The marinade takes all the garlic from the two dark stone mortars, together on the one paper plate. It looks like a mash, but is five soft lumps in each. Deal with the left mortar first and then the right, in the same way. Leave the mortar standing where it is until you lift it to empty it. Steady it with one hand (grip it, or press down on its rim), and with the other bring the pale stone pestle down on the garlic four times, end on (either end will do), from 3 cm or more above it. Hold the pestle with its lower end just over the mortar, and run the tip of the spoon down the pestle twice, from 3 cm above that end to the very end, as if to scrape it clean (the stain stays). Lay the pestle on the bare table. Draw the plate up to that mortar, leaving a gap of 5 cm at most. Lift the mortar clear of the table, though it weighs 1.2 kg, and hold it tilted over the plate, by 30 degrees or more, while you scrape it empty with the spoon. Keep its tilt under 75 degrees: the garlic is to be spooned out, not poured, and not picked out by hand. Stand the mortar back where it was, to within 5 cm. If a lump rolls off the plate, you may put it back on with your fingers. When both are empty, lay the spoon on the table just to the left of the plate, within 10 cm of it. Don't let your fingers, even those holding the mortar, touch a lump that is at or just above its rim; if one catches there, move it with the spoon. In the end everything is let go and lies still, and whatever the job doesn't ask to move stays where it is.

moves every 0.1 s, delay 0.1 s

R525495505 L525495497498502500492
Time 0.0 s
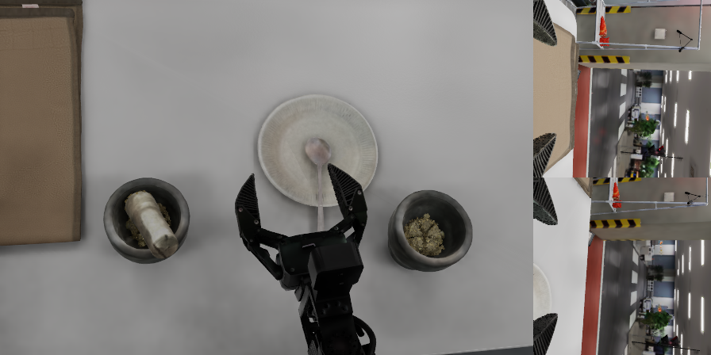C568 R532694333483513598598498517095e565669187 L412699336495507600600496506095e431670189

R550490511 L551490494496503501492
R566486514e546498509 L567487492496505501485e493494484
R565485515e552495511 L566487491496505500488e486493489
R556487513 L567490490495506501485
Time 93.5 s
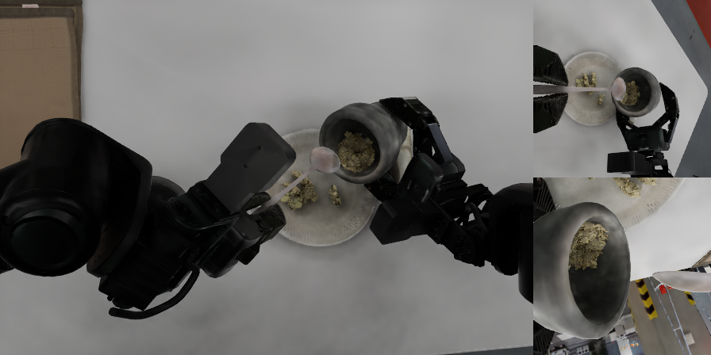C568 R562711356454538580515414549089e617618258 L525686311546577544569500428010e420641263

R497490505
R498494503
R499497501
R499498501
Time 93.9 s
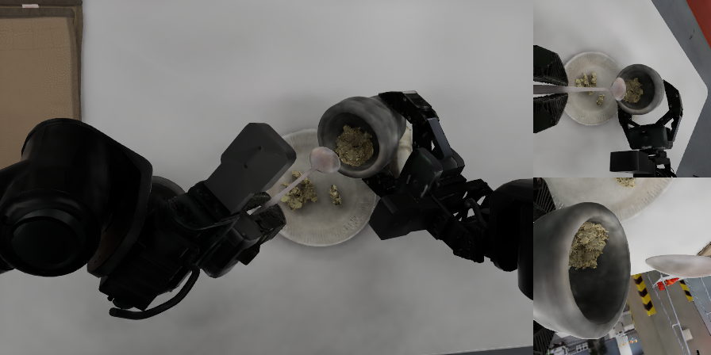C568 R561709357453537581516414548089e617617258 L525686311546577544569500428010e420641263

hold
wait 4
L510497511
L521494521501501499491
L520492520
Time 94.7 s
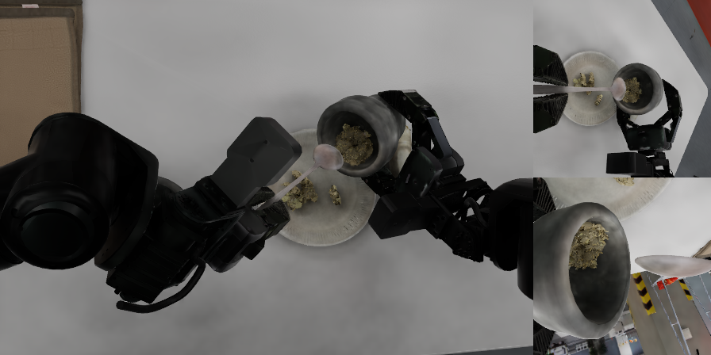C568 R561708357453536581516414548089e617617258 L528686314546577544569500428010e422641264

L519494519
L523493522
L517494516
L513493512
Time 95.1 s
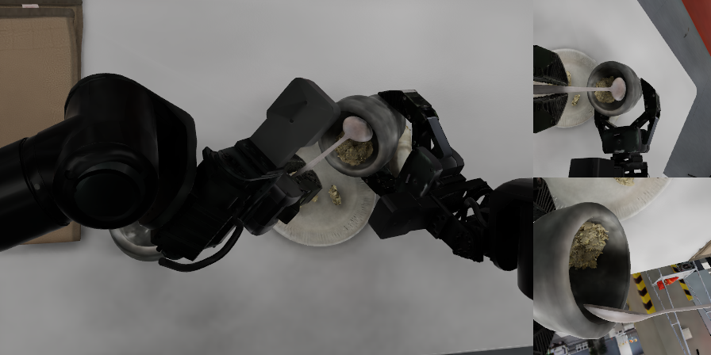C568 R561708358453536581516414548089e617617258 L536683322547576544569500427010e432637270

L515490514
L513494512
R500502498 L507501508
R500502498 L502510502
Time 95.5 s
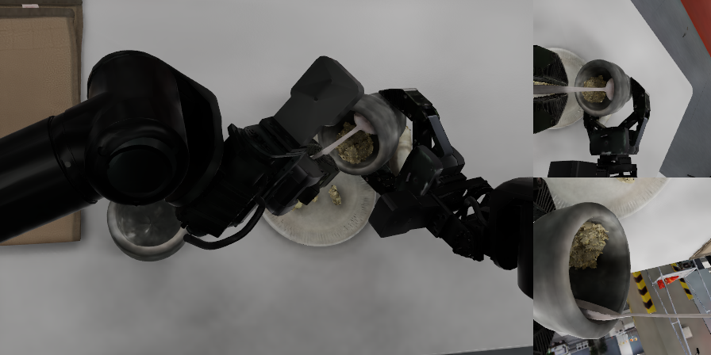C568 R561708358454536581516414548089e617617258 L540682326547576544569500427010e436635272

R500502499 L500514498e495500499
R499501498 L497515496e492500498
R498501498 L495514496
L494512495
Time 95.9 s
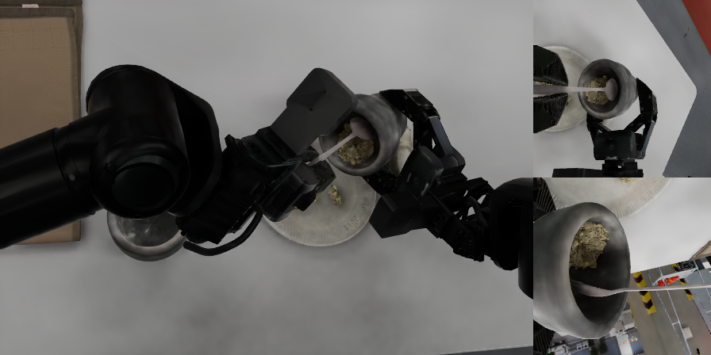C568 R561708358454536581516414548089e617617258 L540687326547576545569500428010e434636271

L493514492
L492513490
L491512489
L490508489
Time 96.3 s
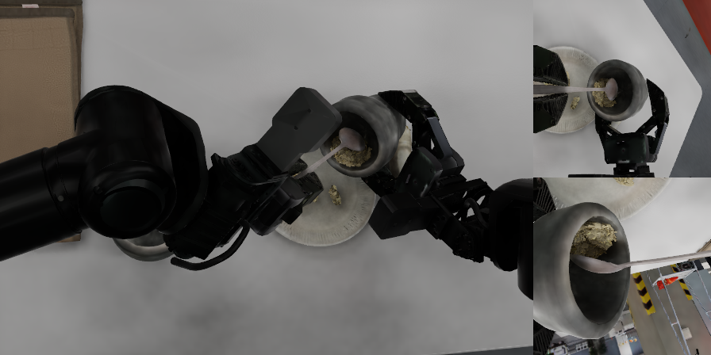C568 R561708357453536581516414548089e617617258 L536693323547576545569500428010e430638269

L490505489
L490502488
L489501487
L489500486
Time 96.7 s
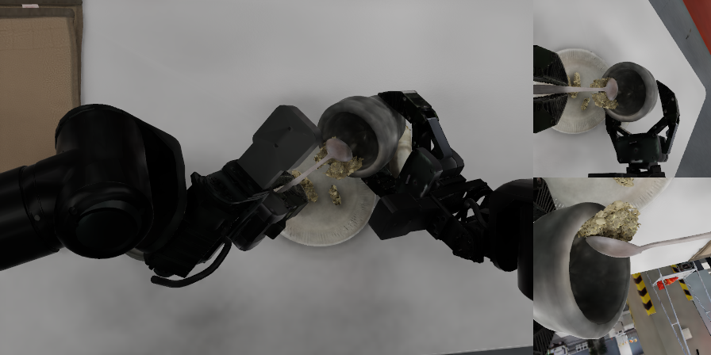C568 R561708357453536581516414548089e617617258 L532693320547576545569500428010e426640266

L488499486
L488499486
L488499486
L489496488
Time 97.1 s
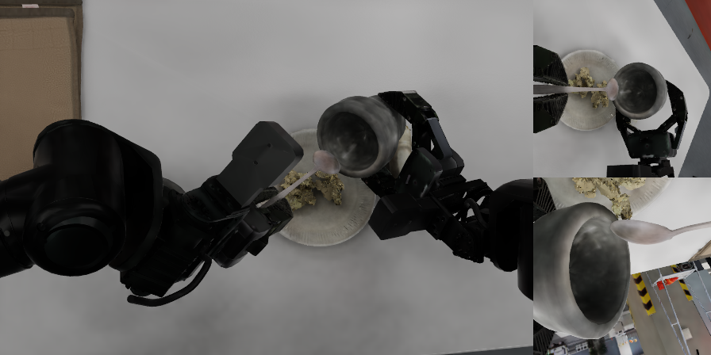C568 R561708357453536581516414548089e617617258 L528693315547576545569500428010e421640264

L490494489
L494496493
L497487496
L499477498
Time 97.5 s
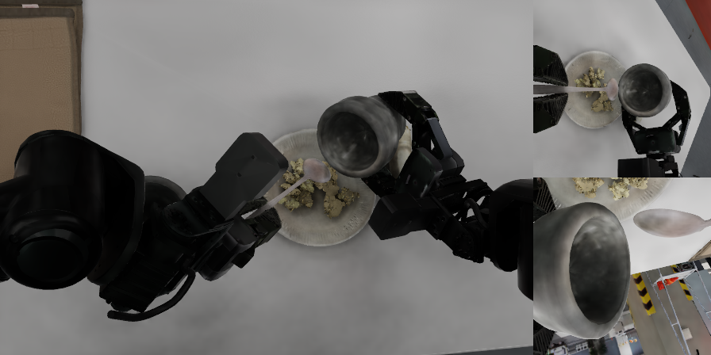C568 R561708357453536581516414548089e617617258 L524691311547576544569500428010e417640262

L500480501
L501491502
L501498499
hold
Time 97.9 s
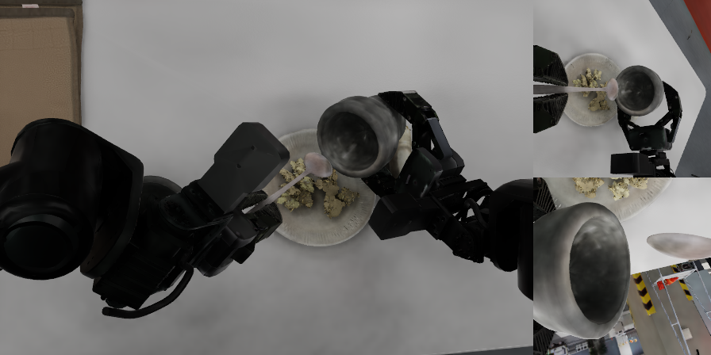C568 R561708357453536581516414548089e617617258 L524686311547576545569500428010e417639263

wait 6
L496509505503494499491
L492517511507487497491
R504500492498504507490 L491525508506484497491
R509500483495508513490 L492526505505485497491
R511503476493509516490 L494526505506485496491
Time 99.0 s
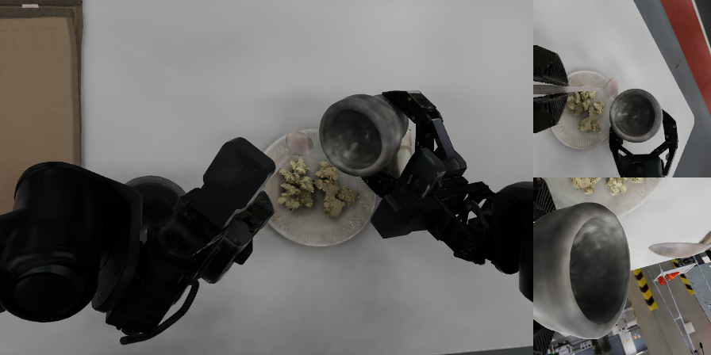C568 R563707356455535582524416549089e618618257 L521691317540569560581504442010e416646257

R509504474493509516490 L495528503506485497491
R508503475493509516490 L496530500505485497491
R507503475493509516490 L496531501505484497491
R507505475493509516490 L496532500505484497491
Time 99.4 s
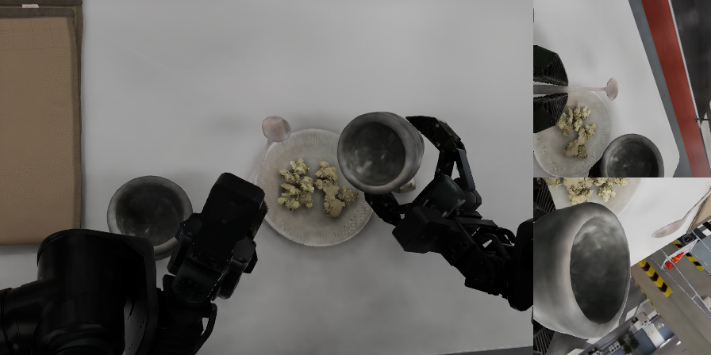C568 R568708347459533585549429551089e623618250 L519700320527560575592505462010e420656248

R507506475493509516490 L497532499505485497491
R507507476493509516490 L496532500506485497491
R507508476493509517490 L495532501506484497491e528522472
R506509476493509517490 L495532500505485497491
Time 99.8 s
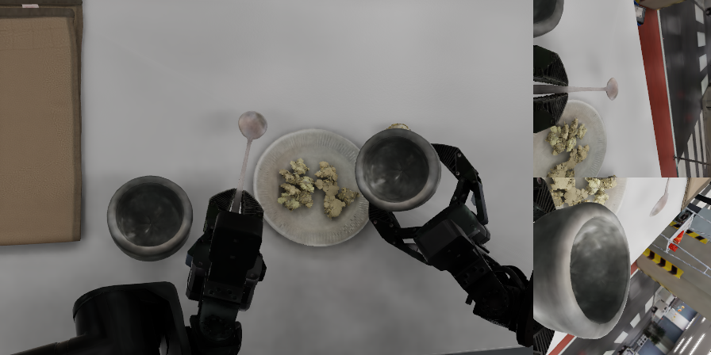C568 R573710338465532588573450547089e625620244 L517711323510549587599503487010e430665238

R506511475493508516490 L495531500505485497491
R506512475493508516490 L495528501504489499491
R506513475493509516490 L497527499502493499491
R506514475493509516490e502510486 L498522499500496500491
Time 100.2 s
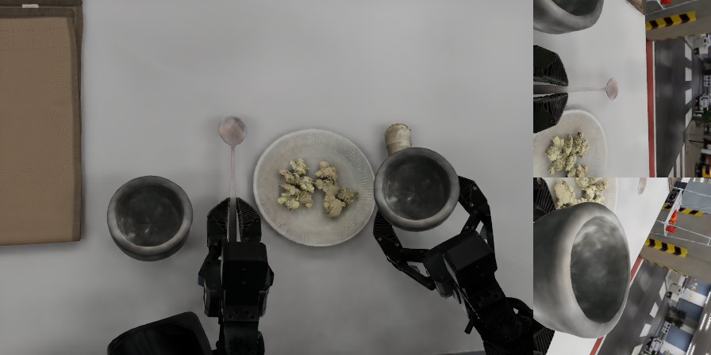C568 R577713332470533590586469540089e626623241 L516720323498543590600500502009e440670232

R505513475493508517490e501510486 L499518498
R504512477494507516490 L499511500
R504513479494507515490 L498508500
R500515484496504510490 L499505499
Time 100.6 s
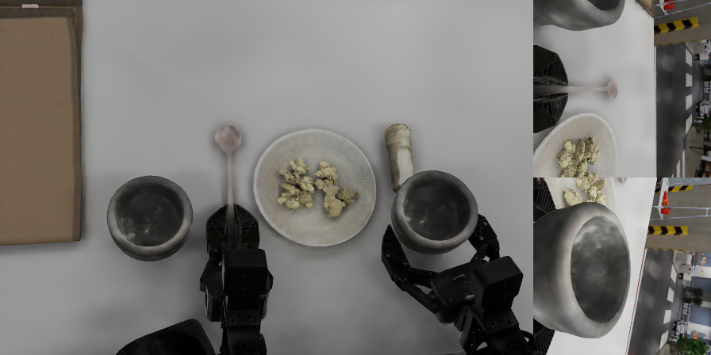C568 R581718324476535590595492529089e626626237 L516726323496543590600500505010e444671230

R497516488498501506490 L499503499
R495515492499500504490 L499503499
R496514494 L499503499
R495509496 L499503499e497498505
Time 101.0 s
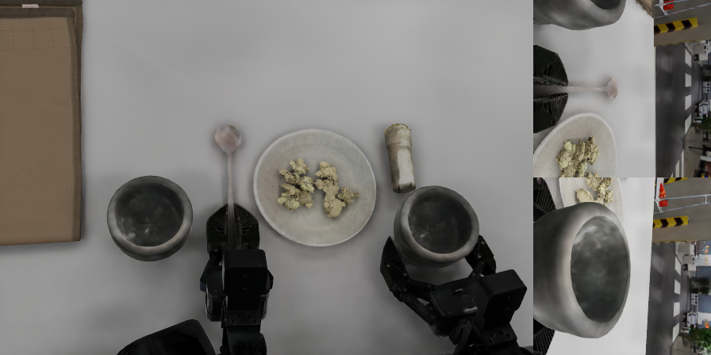C568 R582724321477537590597500525089e624631237 L516726323496543590600500505009e444671230

R495506496 L498503499e497498505
R496504496499498501514 L498502499500501501520
R496504495499498501507 L498502499500500500520
R497503494499498500506 L499501499500500500516
